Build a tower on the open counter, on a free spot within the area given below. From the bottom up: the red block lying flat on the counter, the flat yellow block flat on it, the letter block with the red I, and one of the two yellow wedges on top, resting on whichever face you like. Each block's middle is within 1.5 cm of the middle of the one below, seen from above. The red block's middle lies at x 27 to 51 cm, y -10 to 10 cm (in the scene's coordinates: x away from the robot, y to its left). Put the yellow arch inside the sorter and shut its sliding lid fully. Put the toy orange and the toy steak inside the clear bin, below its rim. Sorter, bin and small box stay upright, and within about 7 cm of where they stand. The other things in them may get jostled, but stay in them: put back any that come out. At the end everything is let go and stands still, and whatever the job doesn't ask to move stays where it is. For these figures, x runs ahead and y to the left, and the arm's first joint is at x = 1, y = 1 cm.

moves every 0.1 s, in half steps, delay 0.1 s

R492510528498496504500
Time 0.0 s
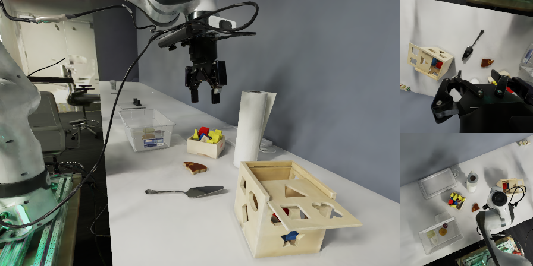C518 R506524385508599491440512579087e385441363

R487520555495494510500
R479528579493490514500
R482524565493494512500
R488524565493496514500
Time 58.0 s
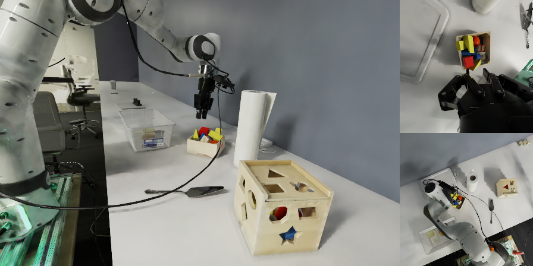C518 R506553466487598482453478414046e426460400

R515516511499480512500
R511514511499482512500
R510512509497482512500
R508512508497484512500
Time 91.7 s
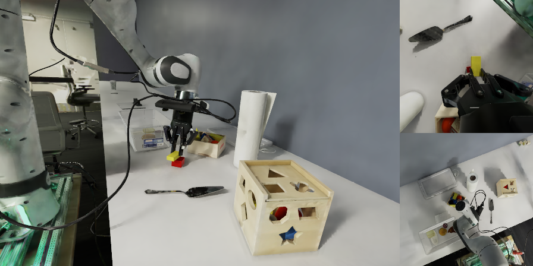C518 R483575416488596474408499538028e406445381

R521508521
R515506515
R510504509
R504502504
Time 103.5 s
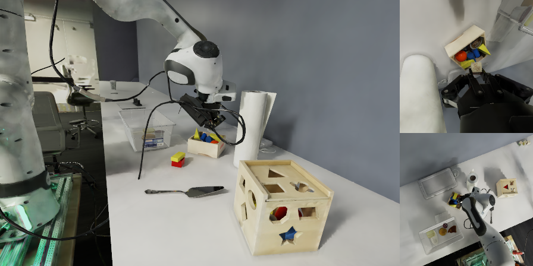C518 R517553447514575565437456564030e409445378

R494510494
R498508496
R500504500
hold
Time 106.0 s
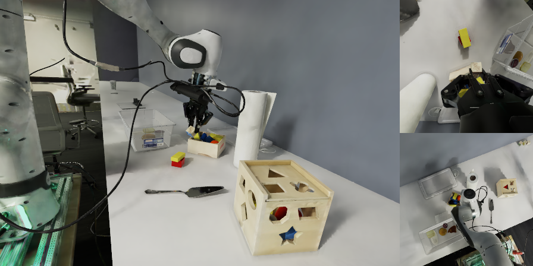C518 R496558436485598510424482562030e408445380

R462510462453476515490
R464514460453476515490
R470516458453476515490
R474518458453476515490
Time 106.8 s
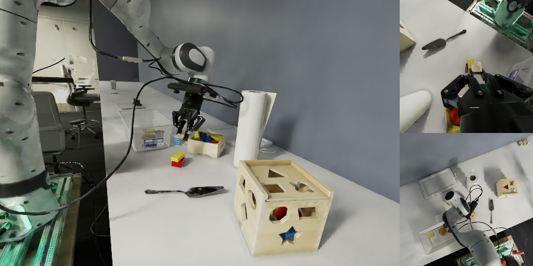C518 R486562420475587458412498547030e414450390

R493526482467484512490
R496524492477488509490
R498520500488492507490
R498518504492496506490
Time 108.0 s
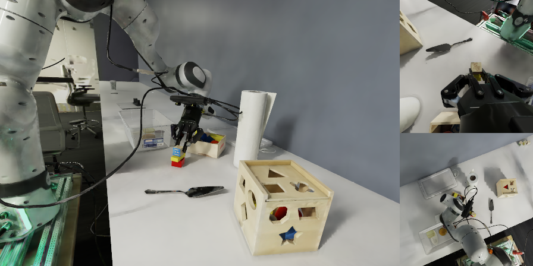C518 R486571416476575439407501538030e420456399

R494500508
R496500508
R496500504
hold
hold
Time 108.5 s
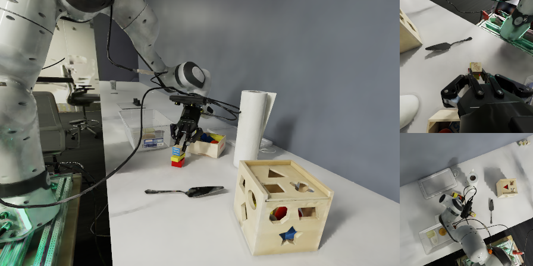C518 R485571417476575439407500537030e420456399

hold
hold
hold
hold
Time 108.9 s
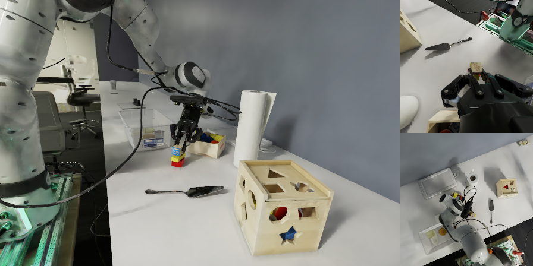C518 R485571417475575439407500537030e420456399

hold
hold
R500500500500500500515
R500500500500500500515
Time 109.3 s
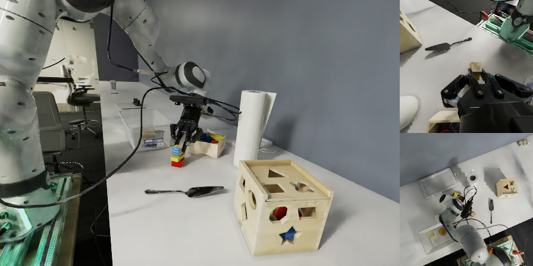C518 R485571417475575439407500537030e420456399

R500500500500500500515
R500500500500500500509
hold
hold
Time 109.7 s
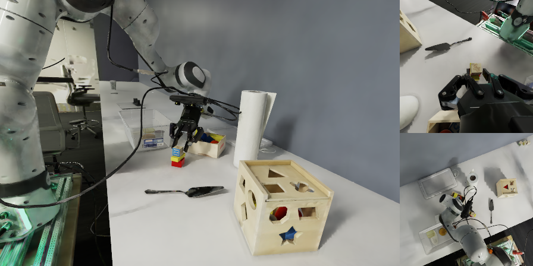C518 R485571417475575439407500537045e420456399

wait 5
R500464500
R500430502500504500500
R505418512504516492500
R507418522511528485500
R508434535515540481500
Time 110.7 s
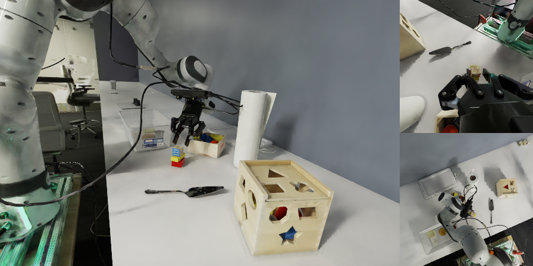C518 R487564417475575439409502541045e420456398

R509450545517546479500
R513464551517548479500
R517474555515548481500
R521480557515548481500
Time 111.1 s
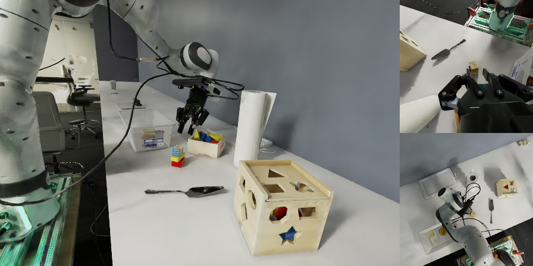C518 R490556423472581449420509559045e419454396

R527486560515550479500
R534492562517550479493
R540500564517550479493
R548506565517548477495
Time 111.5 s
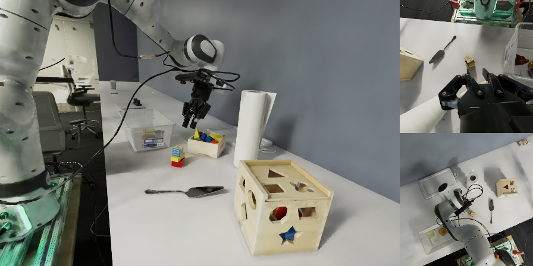C518 R494552432471588462440514579038e420454395

R550508563517548477500
R552510563517548477500
R555510561517548477500
R557512559517548475500
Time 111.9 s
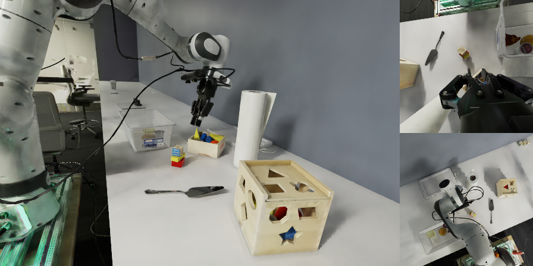C518 R499552438473592473459515590038e421455396

R559512560517548475500
R559512556517548475500
R559512554517550477500
R559514552517550477500
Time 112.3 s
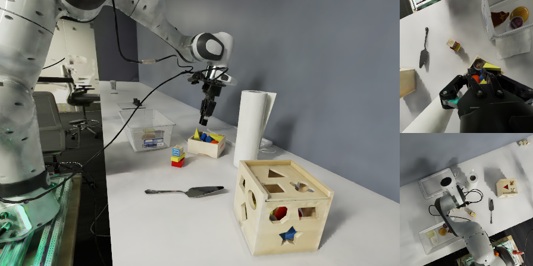C518 R508554446481597485486512598038e422456397

R561516550517548477500
R544514537515534483500
R540514532513532485500
R538514530513530485500
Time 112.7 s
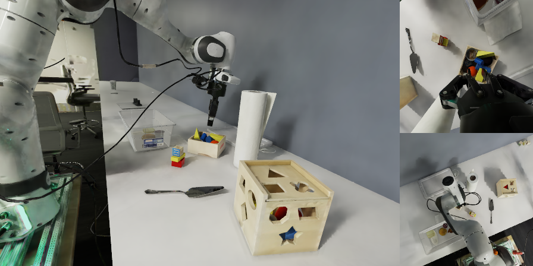C518 R515555451488599493505508600038e423457397

R538516530513530485500
R527514524511522489500
R521516519509520488500
R517516517509518490500
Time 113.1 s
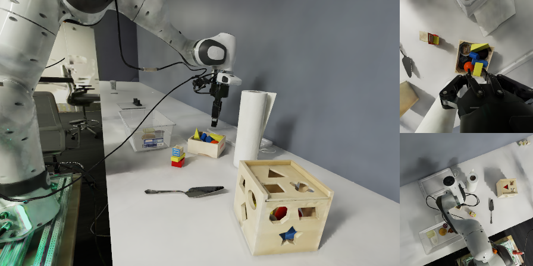C518 R520557454494600497519504598038e424458398

R515516517511518491500
R513518515511518491500
R513518513509518490500
R511518513509516490500
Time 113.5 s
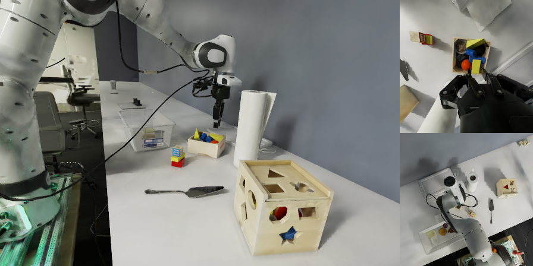C518 R523558455497600500526501597038e424458398

R507514512508512492500
R503510510506508494500
R500508508506506494500
R500506506506504496500
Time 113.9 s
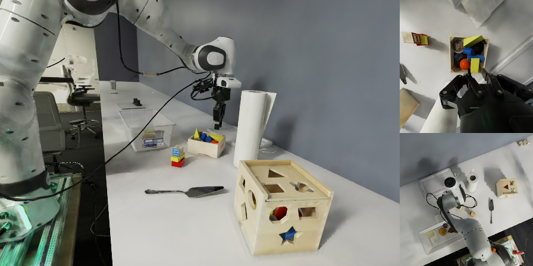C518 R524559456499600501530499595038e424459399

R498504506506504496500
R498504506506504496500
R498502504
R496500502
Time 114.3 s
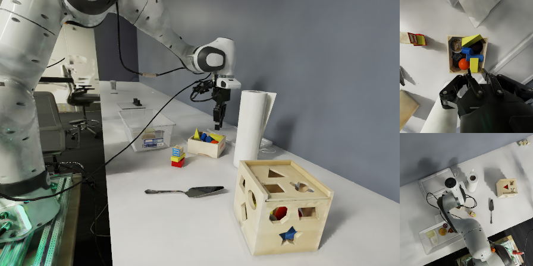C518 R524560456500600503532498595038e424459399

R494496500
R494494500
R494494498
R496494498
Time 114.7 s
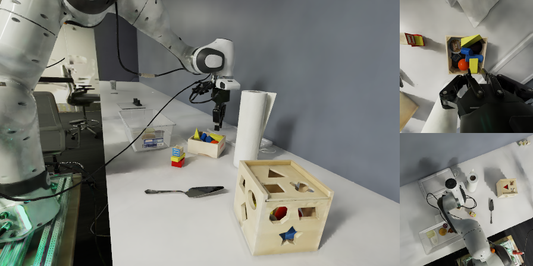C518 R524561457501600503532496595038e424458399

R498496498
hold
hold
hold
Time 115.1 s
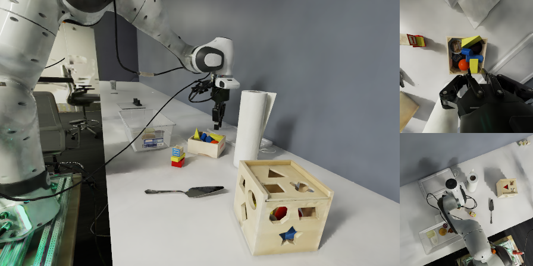C518 R524560456501600504532496594038e423458398

hold
R502518500500498500500
R502532500502496498500
R502542502
R502538502504494500500
R504534506
R506530506
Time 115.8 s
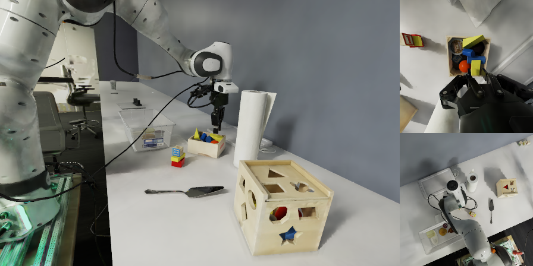C518 R523565456501600505532495595038e423458398

R508530506
R510530509
R510530509
R512530509
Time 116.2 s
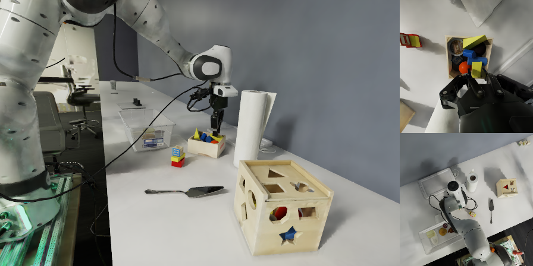C518 R523567456501600505532495595038e423458399

R512528507
R512522507
R510516507
R510512507
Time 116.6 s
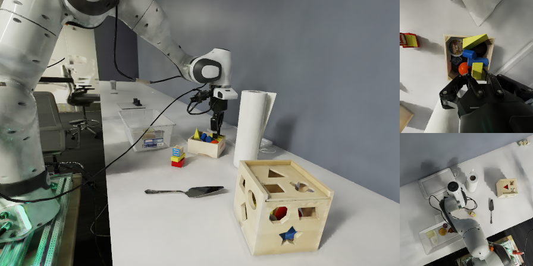C518 R523569456501600505532495595038e424459400

R510510507
R510510505
R510506503
R510502503
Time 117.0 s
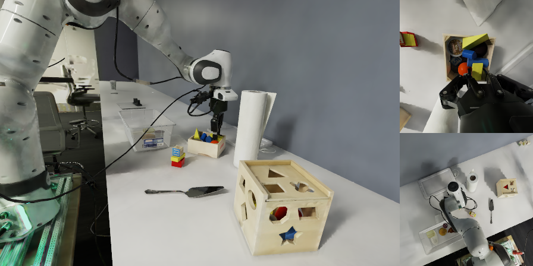C518 R523571456501600506530494595038e425459400

R508500504
R504498504
hold
hold
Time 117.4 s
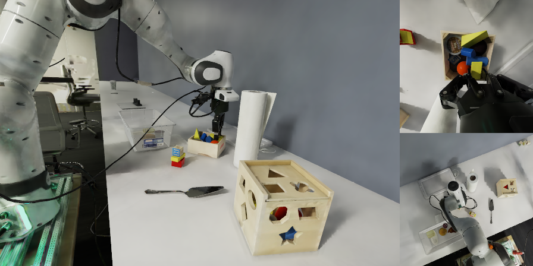C518 R524571457502600506530494595038e426460400

hold
R496500498
R496500498
R496500498
R496500498
R496500498
R496500498
R496500498
R496500498498502500461
R498500498498502500461
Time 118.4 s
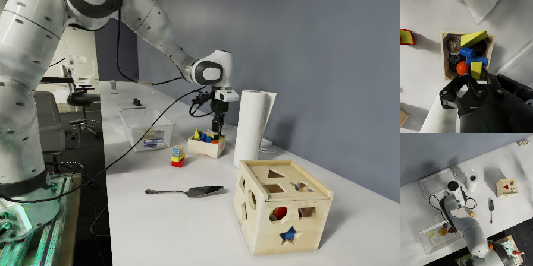C518 R524571457501600506530494595036e426460400

R498498498498502500464
R498498498498502500472
R498498498498502500472
R498498498498502500472
hold
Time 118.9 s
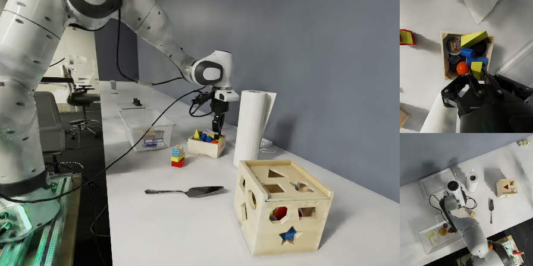C518 R524571457501600506530494595028e426460400

hold
hold
hold
R496476500
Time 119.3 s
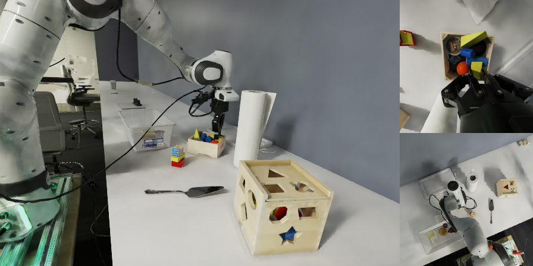C518 R524571457501600506531494595028e426460400

R494452502
R496418504
R496390502
R498410500
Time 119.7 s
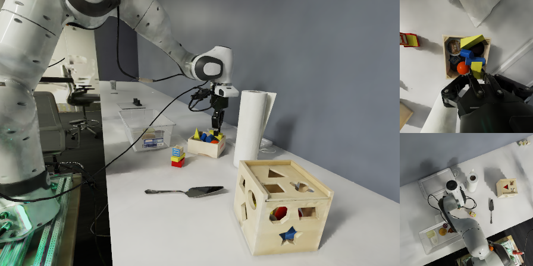C518 R523565457501600505531495595028e424459400

R498442496
R500478496
R500498496
R502502496
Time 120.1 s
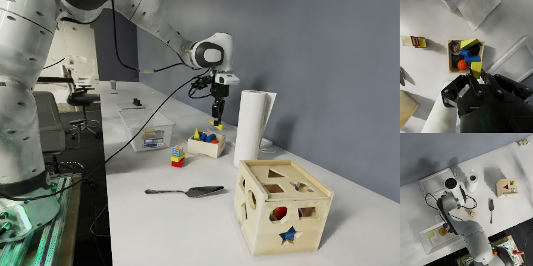C518 R523556458501600505531495595028e422457397

R502502498
hold
hold
hold
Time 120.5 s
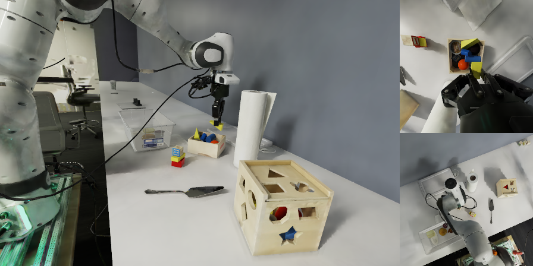C518 R523556457501600505531495595028e422456397

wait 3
R481498479498500492490
R462496458495502484490
R441490438493502480490
R441486450497502484490
R431482446497502484490
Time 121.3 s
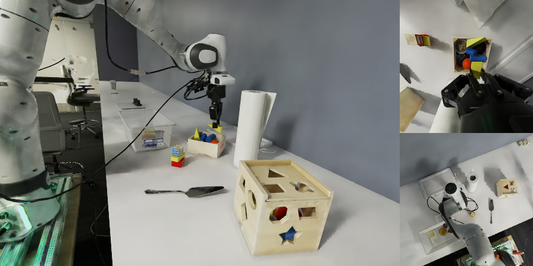C518 R520557452508600500531498595028e418453394

R429482438495504482490
R424484427495504478490
R437486446499502484490
R433486446499502482490
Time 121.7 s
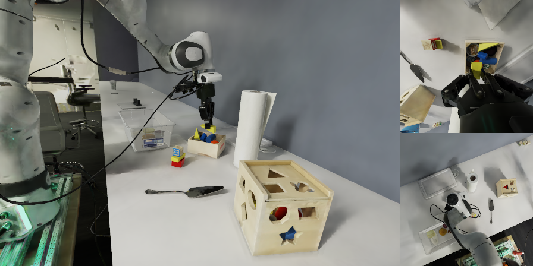C518 R512556444517598494533500595028e409447386

R433486440497502480490
R430488432495502478490
R441488450499502484490
R439488448501502484490
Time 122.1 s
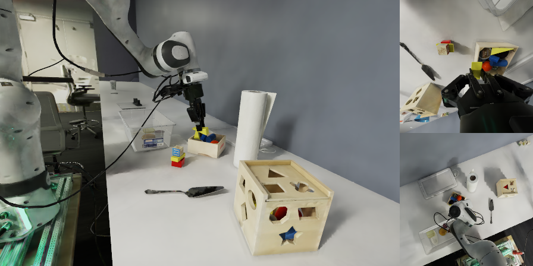C518 R504556435526596489534501594028e401443377

R437488446499502480490
R432490436495502478490
R445490451499502482490
R447496449499502482490
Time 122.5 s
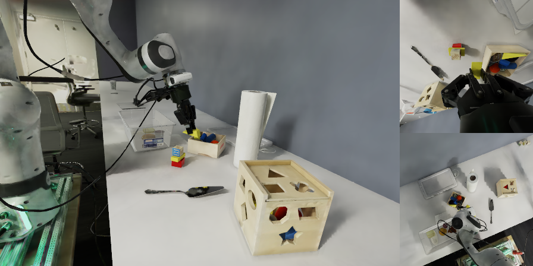C518 R496557427535593485535502594028e394441369

R455500447499502482490
R457504445497504482490
R461502452499504484490
R472496462501502486490
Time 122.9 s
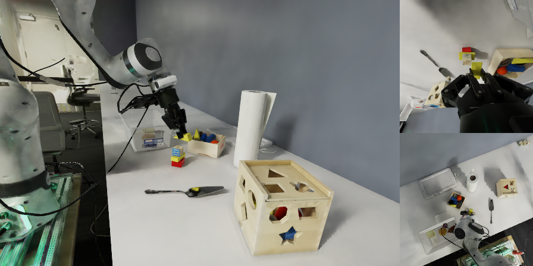C518 R488559420542589481536502593028e388441363

R483500475501502488490
R495504482502500492490
R501506488502500494490
R505506490
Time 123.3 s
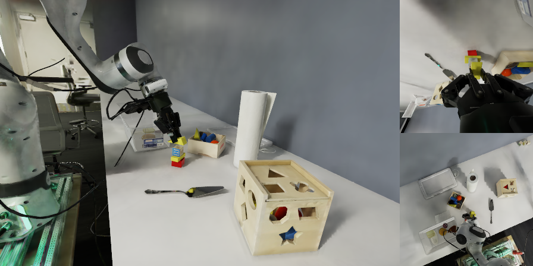C518 R484562416546587480537502593028e384441360

R508506492502502494490
R510508495
R510510497
R510510497
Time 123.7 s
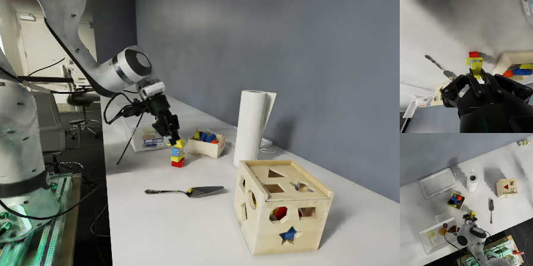C518 R483564416547586480537501593028e384441361

R512504499
R514500499
R516496499
R516496499
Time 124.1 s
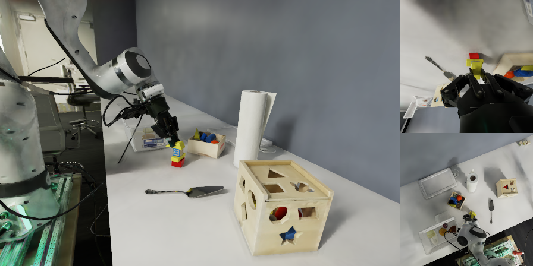C518 R483565415547586480537501593028e385441361

R516496499
R514496499
R512496501
R508496502
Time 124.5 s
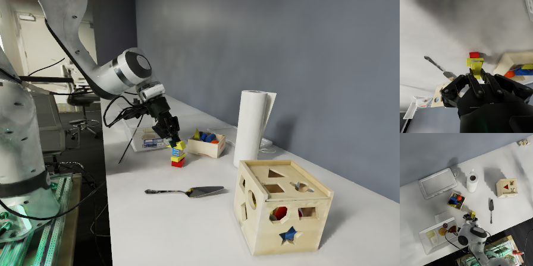C518 R484565415547586481538500593028e385441362

R506498502
R504498502
hold
hold
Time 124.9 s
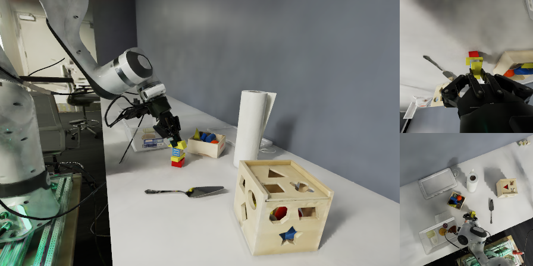C518 R485565415548586481538500593028e385441362

hold
hold
hold
R500500500498498500514
R498500500498498500514
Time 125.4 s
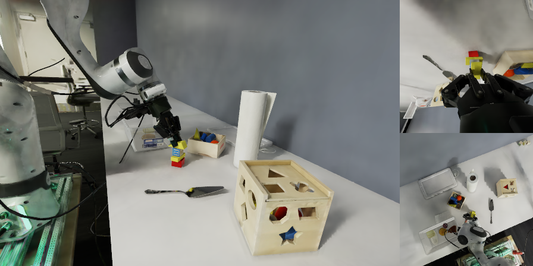C518 R485565415548586481538500593028e385441362

R498500500498498500514
R498500498498500500507
hold
hold
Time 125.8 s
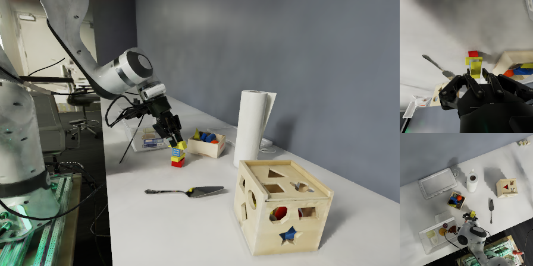C518 R485565415548586481537500593041e385441362

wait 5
R500464498
R502430502502500502500
R516422527508500506500
R527426550515500513500
R529446558515500515500
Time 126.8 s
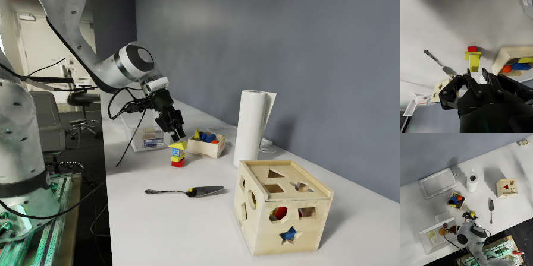C518 R487558417547586481537500593041e383441361

R540472564515500517520
R552494571515500519520
R556510571515500521518
R566520576515500521508
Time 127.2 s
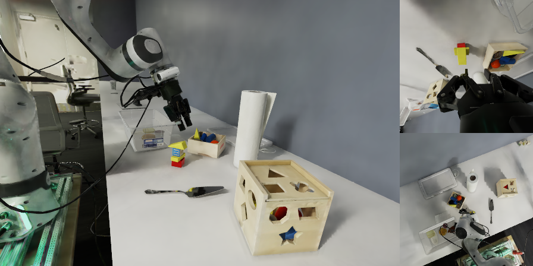C518 R494552425540591489537495593061e388441364

R576526579517498519500
R576526577517498517500
R582530575517498515500
R582532571517500515500
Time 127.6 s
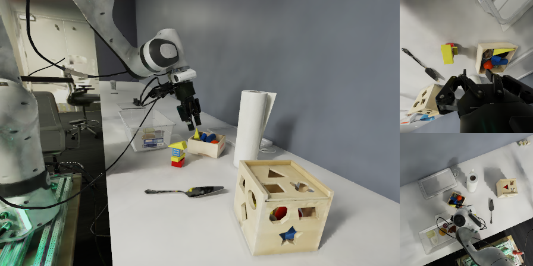C518 R501554433532595494537493593062e396442371

R580532567517500513500
R565524552514500509500
R556526543512500507500
R548526535512500507500
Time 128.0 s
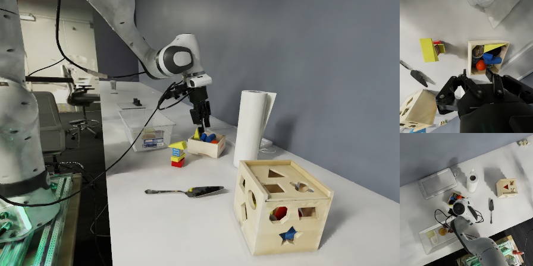C518 R510558440525597500537490592062e405444381

R544524531512500507500
R543522525510500505500
R539518520510502503500
R533516518508502502500
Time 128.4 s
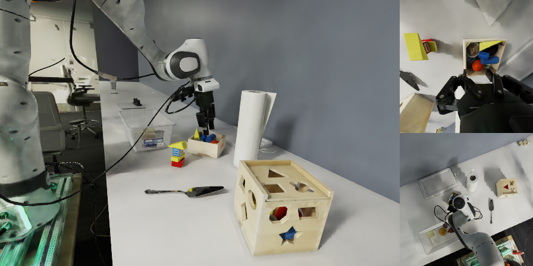C518 R515562444521598504537488592062e410447386

R529514518508502502500
R527512518508502502500
R525512519508502502500
R521510517508502502500
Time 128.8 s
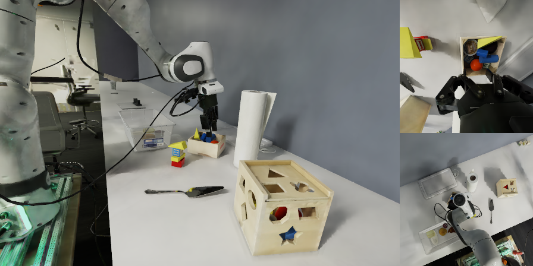C518 R518564445519598506537487592062e413449388

R517508515506502502500
R513504513
R509502511
R508500508
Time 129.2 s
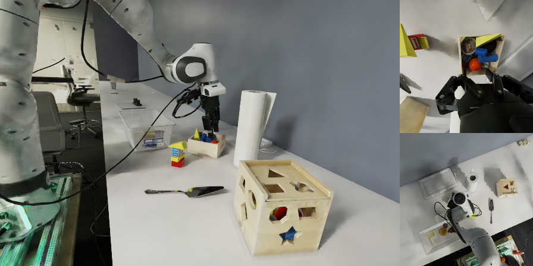C518 R519565445519598506537487592062e414450389

R506500508
R506500506
R504502504
hold
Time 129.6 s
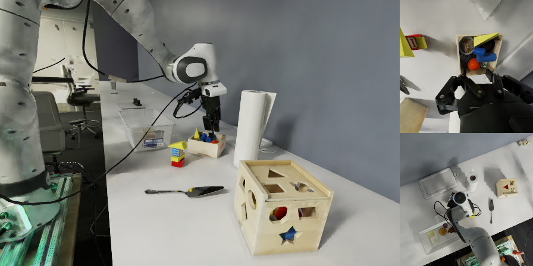C518 R520565446518598508538485591062e415450390

hold
hold
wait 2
R502510500504500506500
R504522502507500512500
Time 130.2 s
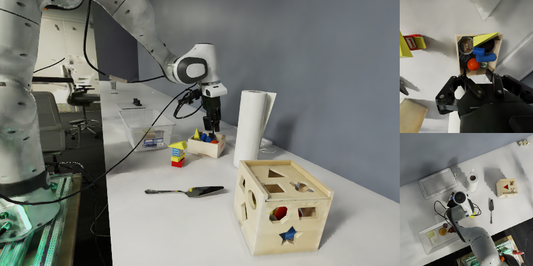C518 R520565447518598509538485591062e415450390

R508538502505500512500
R510544503502498508500
R508544504
R504540506
